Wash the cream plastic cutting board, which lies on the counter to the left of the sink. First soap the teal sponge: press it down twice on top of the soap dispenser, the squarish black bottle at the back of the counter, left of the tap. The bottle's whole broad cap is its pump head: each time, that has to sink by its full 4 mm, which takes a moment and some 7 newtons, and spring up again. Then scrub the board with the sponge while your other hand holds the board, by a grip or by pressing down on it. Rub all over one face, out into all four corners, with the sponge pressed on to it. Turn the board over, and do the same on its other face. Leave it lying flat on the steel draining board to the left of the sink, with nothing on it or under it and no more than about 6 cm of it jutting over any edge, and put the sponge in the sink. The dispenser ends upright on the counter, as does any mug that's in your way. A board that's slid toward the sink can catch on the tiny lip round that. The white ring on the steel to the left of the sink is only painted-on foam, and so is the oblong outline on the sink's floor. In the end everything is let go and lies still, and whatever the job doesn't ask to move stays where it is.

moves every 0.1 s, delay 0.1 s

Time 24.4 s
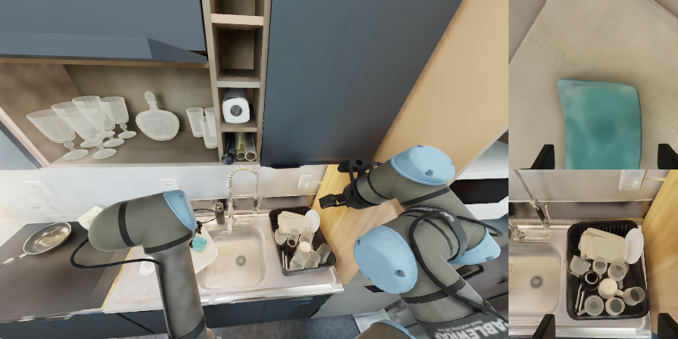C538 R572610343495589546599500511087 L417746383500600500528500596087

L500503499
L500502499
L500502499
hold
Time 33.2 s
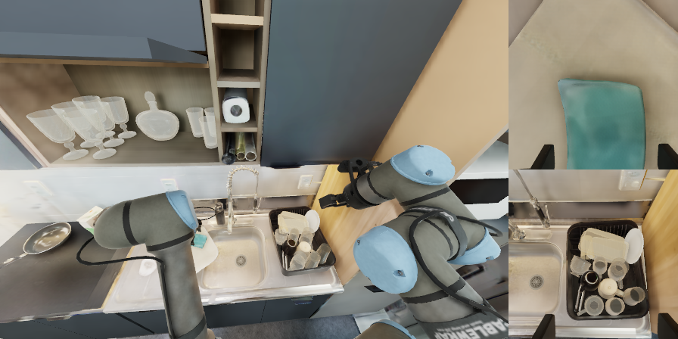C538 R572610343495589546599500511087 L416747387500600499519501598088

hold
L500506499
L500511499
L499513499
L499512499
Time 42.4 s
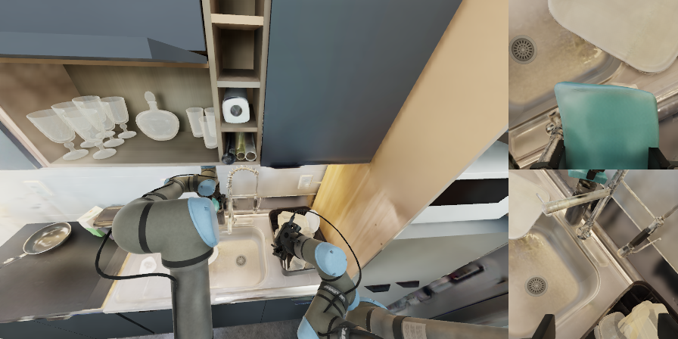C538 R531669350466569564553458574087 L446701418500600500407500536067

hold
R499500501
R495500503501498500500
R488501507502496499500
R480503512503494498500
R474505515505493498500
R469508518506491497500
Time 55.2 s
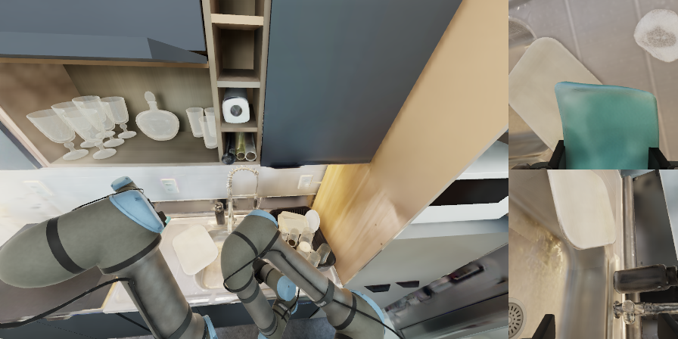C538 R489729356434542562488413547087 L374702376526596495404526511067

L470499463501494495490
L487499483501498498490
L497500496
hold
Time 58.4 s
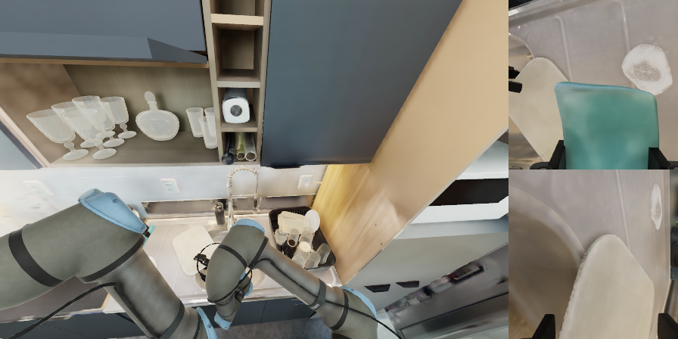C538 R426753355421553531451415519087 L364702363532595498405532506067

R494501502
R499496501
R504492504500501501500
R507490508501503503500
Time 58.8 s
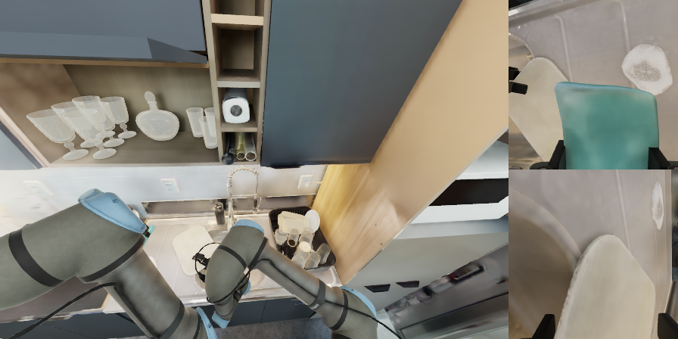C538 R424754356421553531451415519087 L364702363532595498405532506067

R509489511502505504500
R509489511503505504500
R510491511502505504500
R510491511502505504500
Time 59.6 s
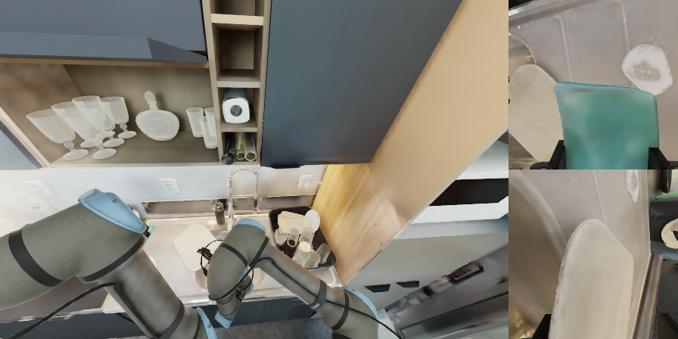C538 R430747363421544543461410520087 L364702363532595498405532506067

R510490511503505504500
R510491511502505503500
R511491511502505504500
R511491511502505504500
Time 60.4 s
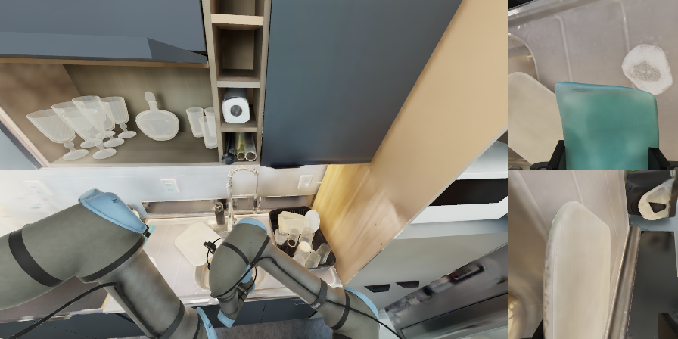C538 R437740370423534554472406519087 L364702363532595498405532506067

R507495507501504502500
R504498504
hold
hold
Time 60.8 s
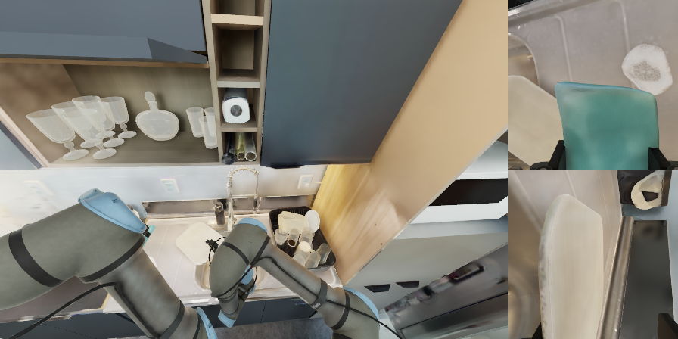C538 R439738372425531558475405519087 L364702363532595498405532506067

hold
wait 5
R502499498501500500460
R504497496501500500460
R506495495500500500460
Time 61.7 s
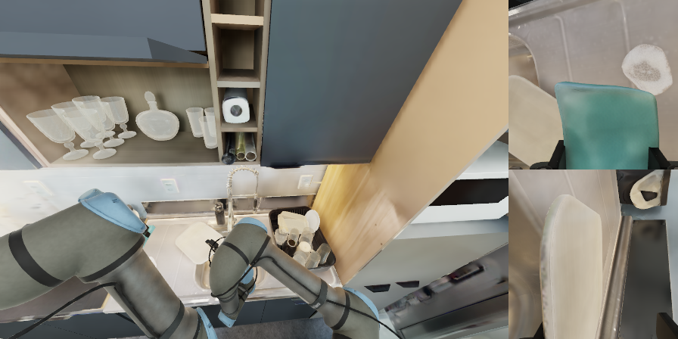C538 R440737372425531558476405519077 L364702363532595498405532506067

R506495495500500500460
R504497497500500500460
R502499498500500500460
R499500499500499500471
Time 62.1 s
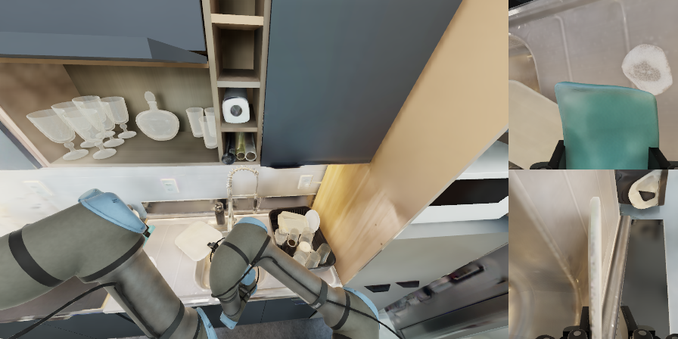C538 R442736371425531558475405519021 L364702363532595498405532506067

R499500499500499500487
R499500500500500500491
R500500500500500500491
R500500500500500500491
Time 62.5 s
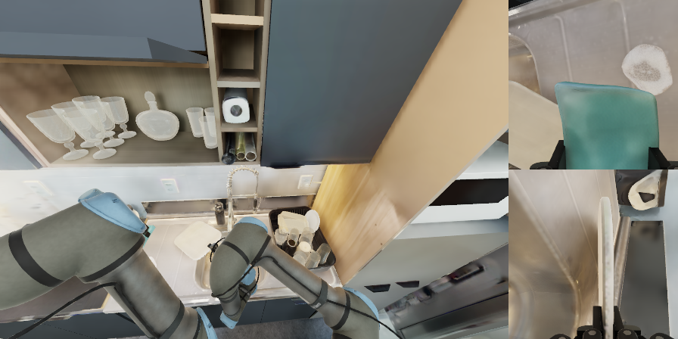C538 R441736371425531558475405519010 L364702363532595498405532506067

hold
R500495498
R500489496
R500488495
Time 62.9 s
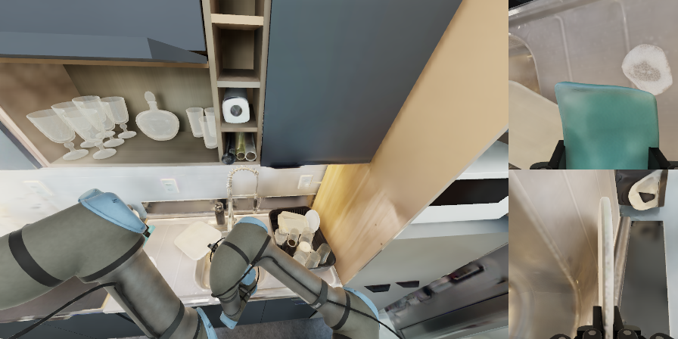C538 R442735370425531558475405519010 L364702363532595498405532506067

R500487495
R500487495
R500487496
R499492498
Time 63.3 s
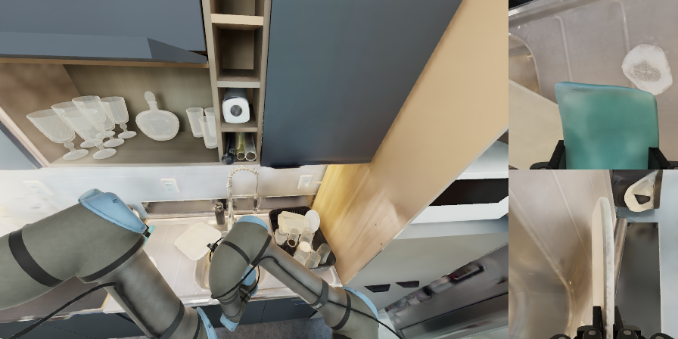C538 R442731368425531558475405519010 L364702363532595498405532506067

R500497499
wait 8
R496501498500498500491
R485503493500493499491
R471506485500486499491
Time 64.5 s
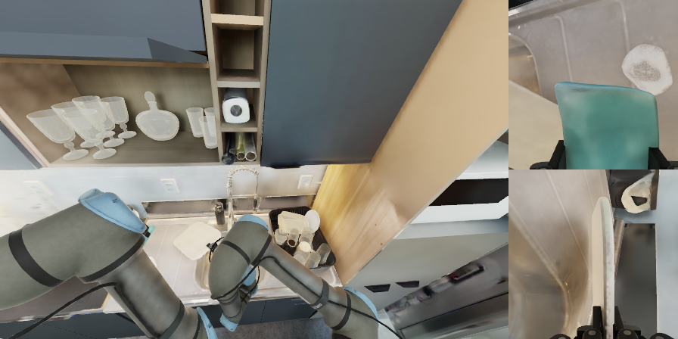C538 R441729367424531557475405518010 L364702363532595498405532506067

R462509477499480498491
R458509470499475499491
R459508466500473499491
R463504466500473500491
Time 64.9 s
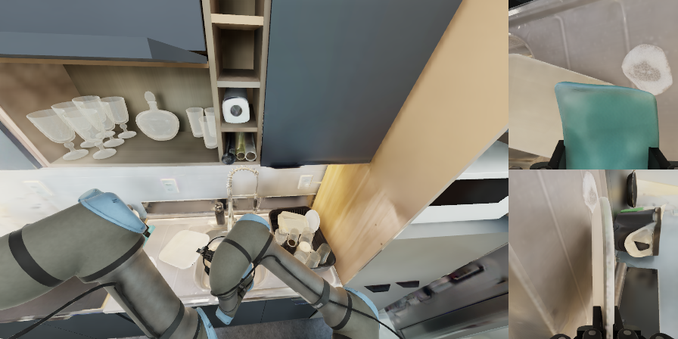C538 R427731359412532535470405512010 L364702363532595498405532506067

R470502468500476500491
R479501474500481501491
R488500483500488501491
R496502493500494500491
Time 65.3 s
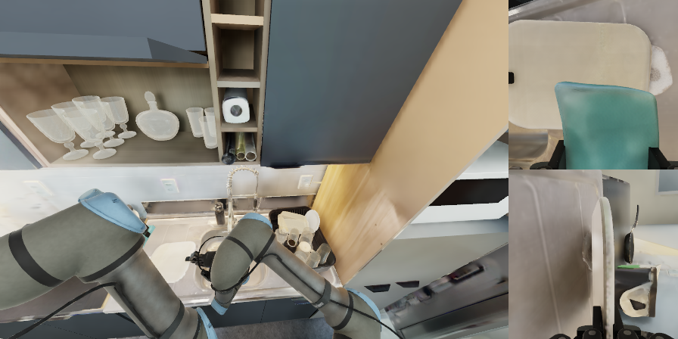C538 R416731348405531509469405503010 L364702363532595498405532506067

R500502499
hold
hold
hold
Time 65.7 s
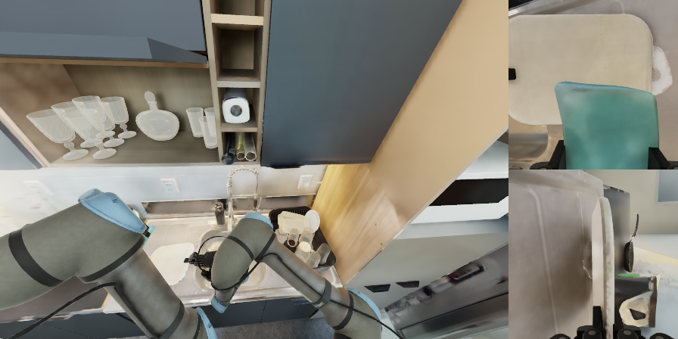C538 R416732347405531506469405502010 L364702363532595498405532506067

L503502497
L512508491
L525517482
L539525473
L551531464
L559533458
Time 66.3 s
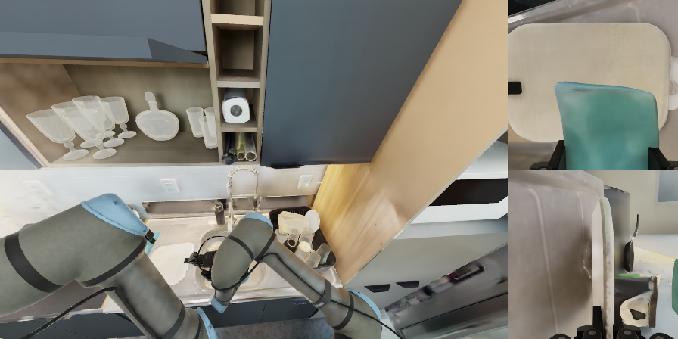C538 R416732347405531506469405502010 L374709356532595498405532506067

L563532453
L565529451
L562526452
L556521457
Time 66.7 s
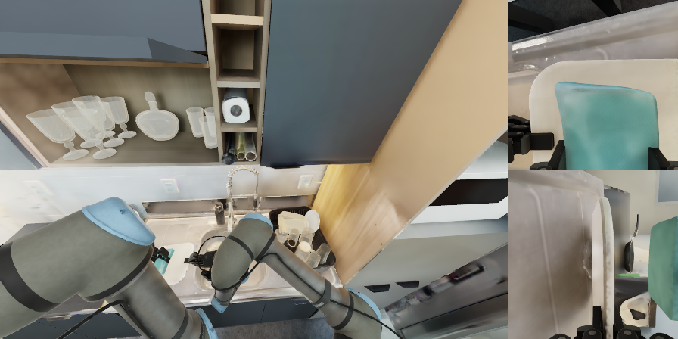C538 R416732347405531506469405502010 L396720338532595498405532506067

L544515466
L528509478
L513504490
L503501498
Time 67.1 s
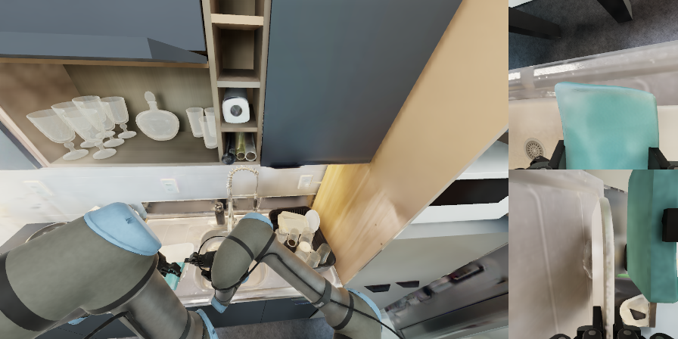C538 R416732347405531506469405502010 L411725327532595498405532506067

hold
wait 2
R499503500 L502506500
R499506499 L504511500
R499508499 L506516500
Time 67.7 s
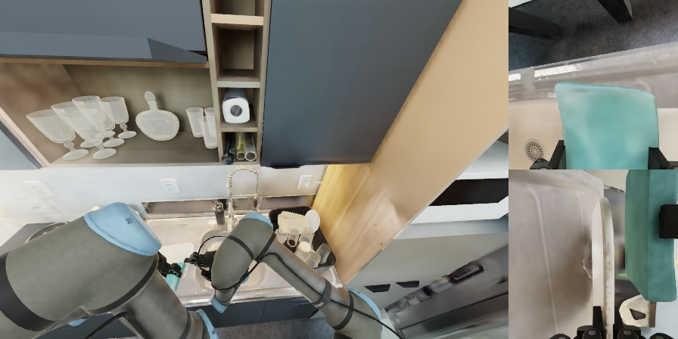C538 R416732347405531506469405502010 L411726327532595499405532506067

R499509499 L507516499
R499508499 L506515499
R500506499 L505514499
R501504499 L505513500
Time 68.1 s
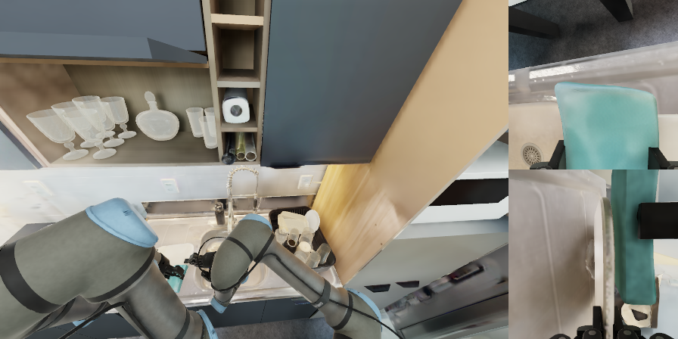C538 R415734347405531506469405501010 L413731327532595499405532506067

R500503499 L498511500
R500502499 L492508500
L485506501
L484506501
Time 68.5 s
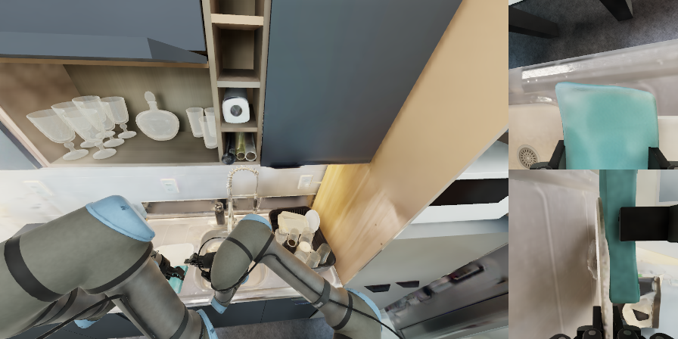C538 R415734347405531506469405502010 L412735327532595499405532506067

L484506501
L485506501
L485506501
L485506501
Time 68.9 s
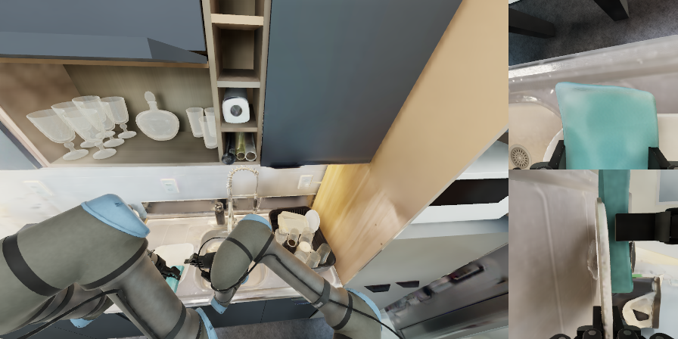C538 R415734347405531506469405502010 L406737328532595499405532506067

L485506500
L485506501
L485506501
L484506501
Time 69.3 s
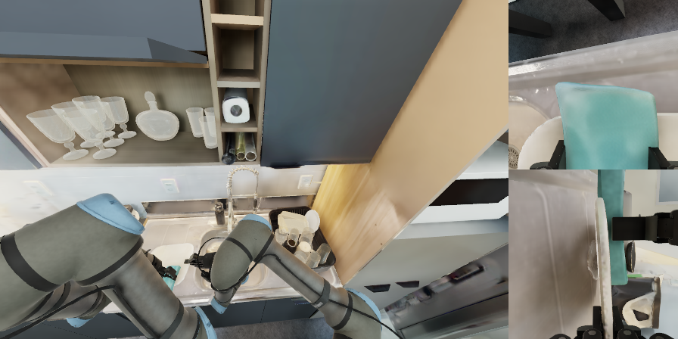C538 R415735347405531506469405502010 L401739328532595499405532506067

L484506501
L484506501
L485506501
L486506500
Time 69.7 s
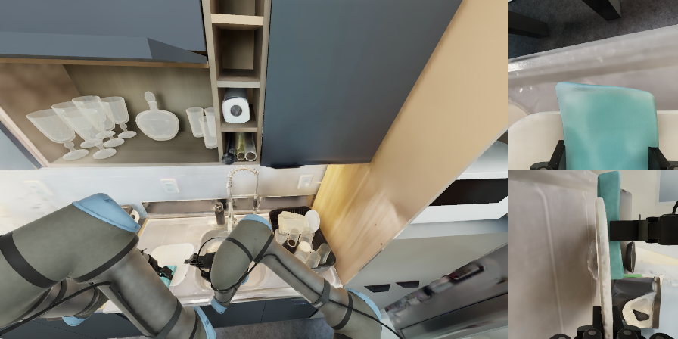C538 R415735347405531506469405502010 L395740329532595499405532506067

L486506501
L485506501
L484506501
L484506500
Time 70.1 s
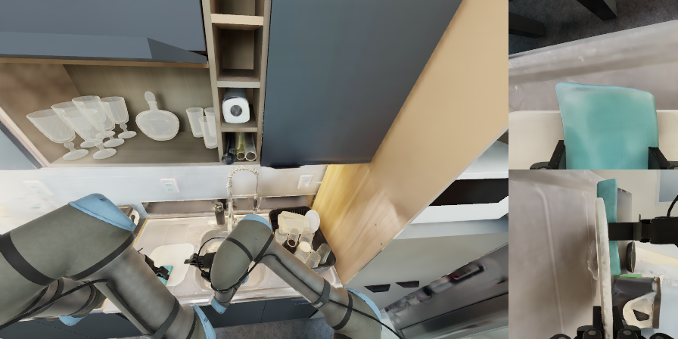C538 R415735347405531506469405502010 L390742330532595499405532506067

L485506501
L485506501
L485506501
L485506500
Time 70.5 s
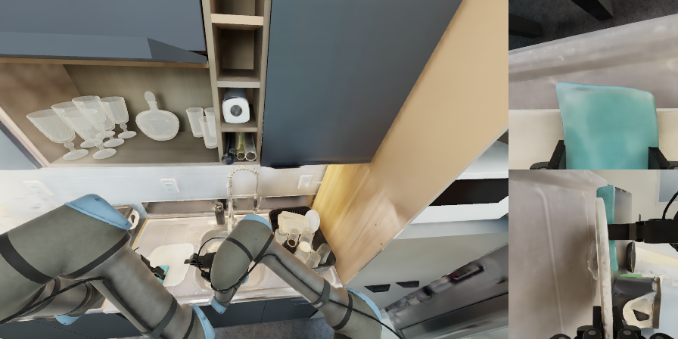C538 R415735347405531506469405502010 L384744330532595499405532506067

L485506501
L485506501
L485506501
L485507500
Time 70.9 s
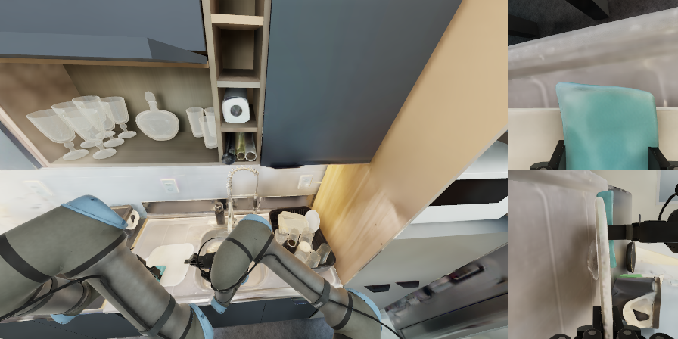C538 R415735347405531506469405502010 L379746331532595499405532506067

L485507501
L484507501
L485506501
L486506500
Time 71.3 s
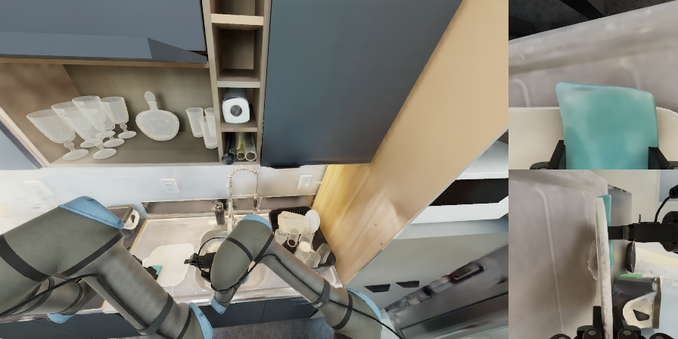C538 R415735347405531506469405502010 L373748332532595499405532506067

L486506500
L485506501
L484506501
L485507501
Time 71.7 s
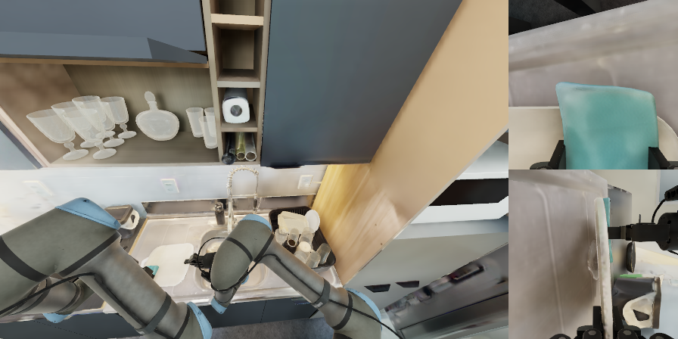C538 R415735347405531506469405502010 L367750332532595499405532506067

L485507500
L485507501
L485506501
L486506501
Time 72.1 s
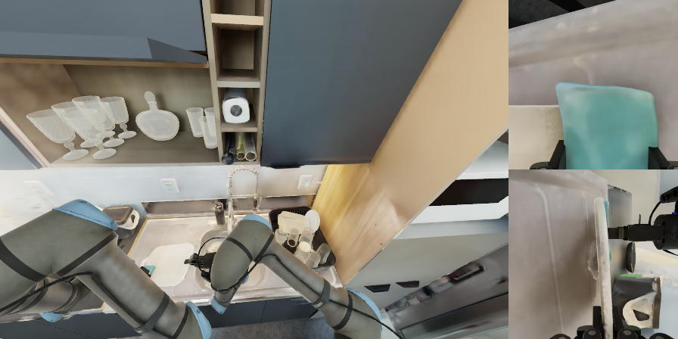C538 R415735347405531506469405502010 L362751333532595499405532506067

L490501502
L494495504
L498495509
L499497514
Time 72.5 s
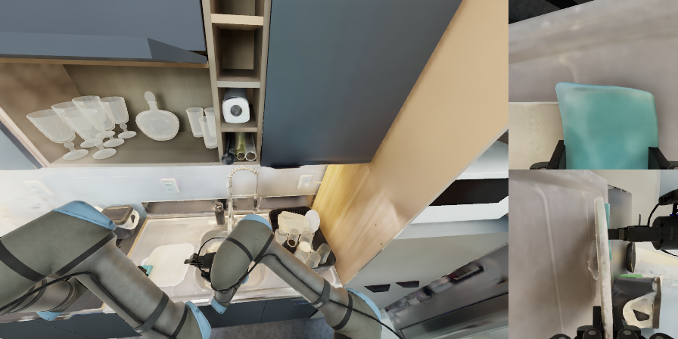C538 R415735347405531506469405502010 L358751334532595498405532506067

L499500517
L500501516
L500501516
L501501516
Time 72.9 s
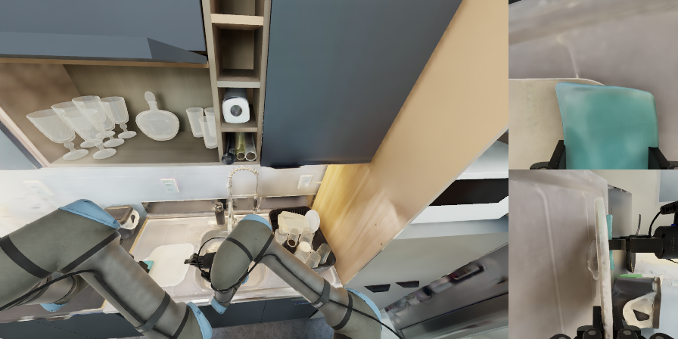C538 R415735347405531506469405502010 L358751340532595499405532506067

L501501512
L502505508
L503509505
L508506504
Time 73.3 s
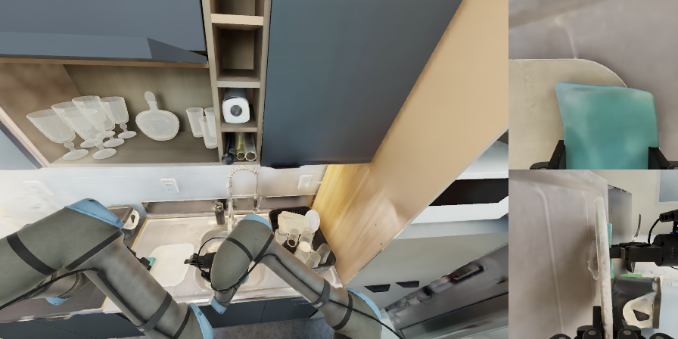C538 R415735347405531506469405502010 L358751344532595498405532506067

L513500502
L519496499
L520496498
L520496498
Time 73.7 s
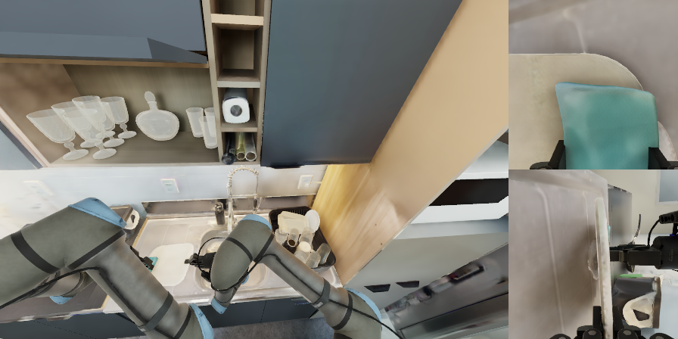C538 R415735347405531506469405502010 L362751344531595499405531506067

L519497499
L519496499
L517497499
L518496498
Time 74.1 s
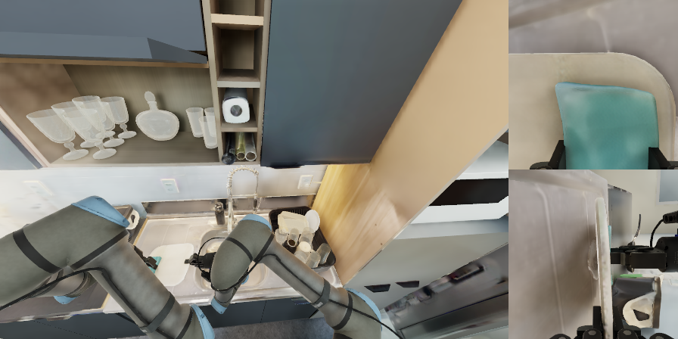C538 R415735347405531506469405502010 L367749344531595499405531506067

L518497498
L519496498
L519496498
L519496498
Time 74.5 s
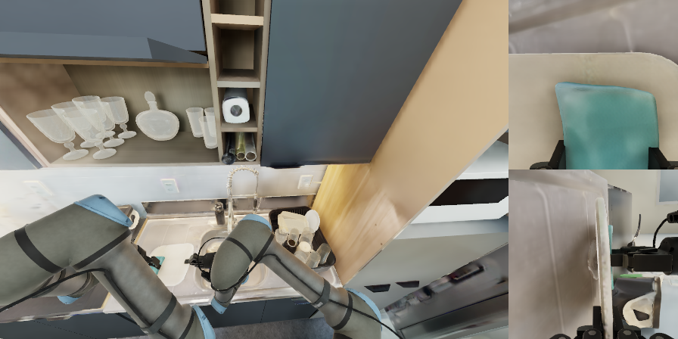C538 R415735347405531506469405502010 L372748344531595499405531506067

L519496498
L519496498
L517496499
L517496499
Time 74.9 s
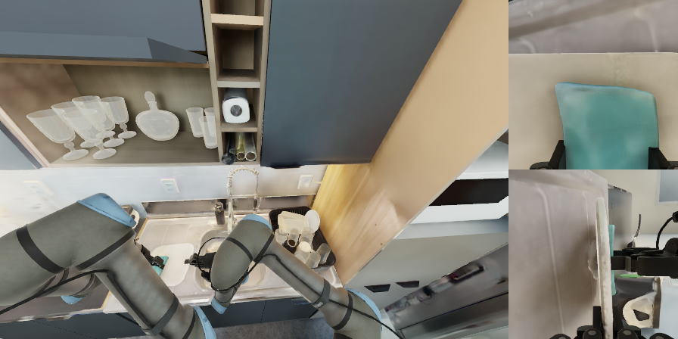C538 R415735347405531506469405502010 L378746343531595499405531506067

L518496499
L519496498
L519496498
L519496498
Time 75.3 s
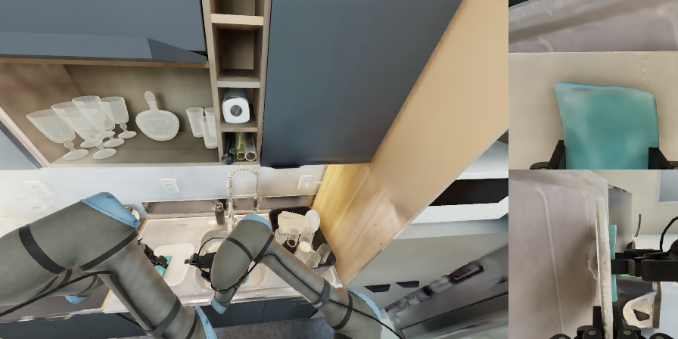C538 R415735347405531506469405502010 L383744343531595499405531506067

L519496498
L519496498
L517496498
L517496498
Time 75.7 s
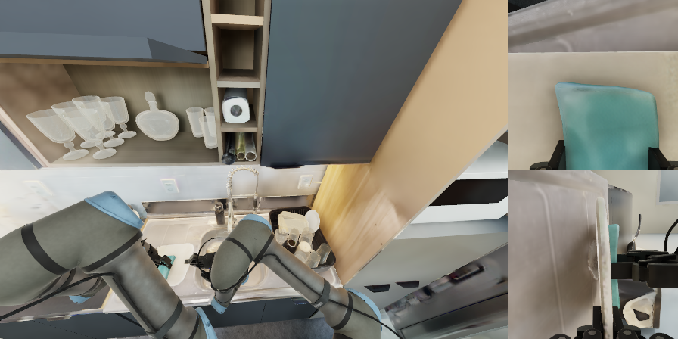C538 R415735347405531506469405502010 L389742343531595499405531506067

L517496498
L518496498
L518496498
L519496498
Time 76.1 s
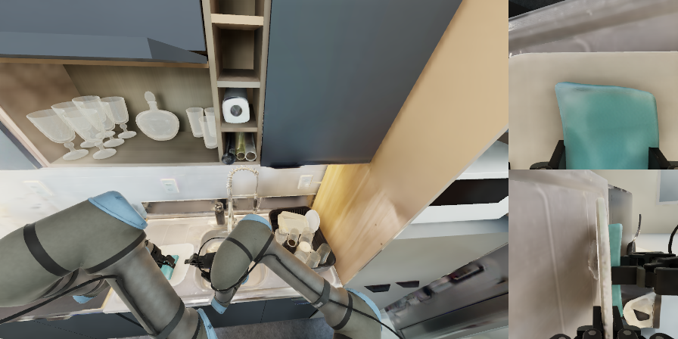C538 R415735347405531506469405502010 L394740342531595499405531506067

L519496498
L519495498
L517496498
L510494501
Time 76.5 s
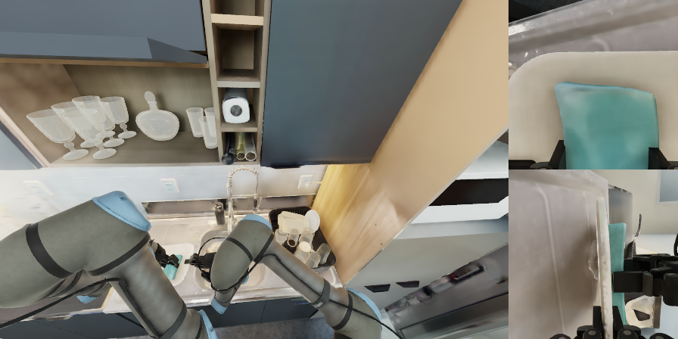C538 R415735347405531506469405502010 L400739342531595499405531506067

L503493504
L500494510
L500497514
L501500517
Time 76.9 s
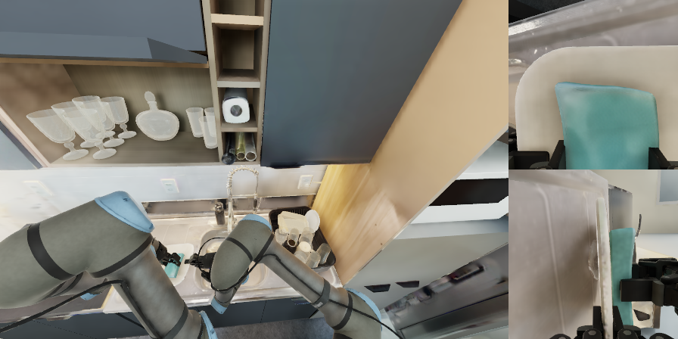C538 R415735347405531506469405502010 L401736344532595498405532506067

L502501516
L502501516
L502501516
L501501511
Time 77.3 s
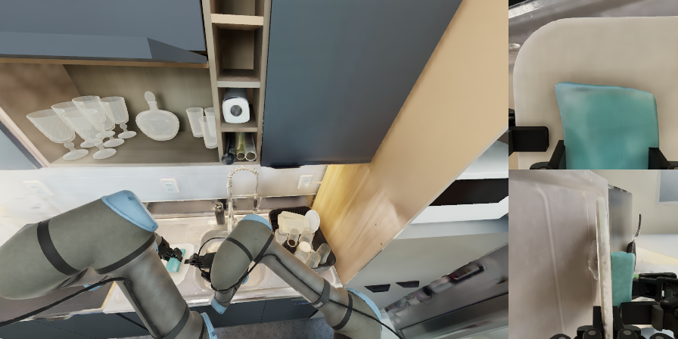C538 R415735347405531506469405502010 L402736350532595499405532506067

L502504508
L504508505
L498509505
L491508502
